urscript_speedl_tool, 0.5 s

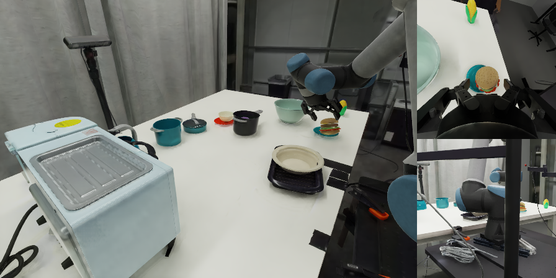R 481 358 856, 58 81 10, 59 -33 -74, 85. Camera 435, -1 46 89, 100 3 0

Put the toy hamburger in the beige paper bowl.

speedl(in_tool([0.001, 0.000, 0.042, -0.01, -0.01, -0.02]), a=5)
rq_move(1)
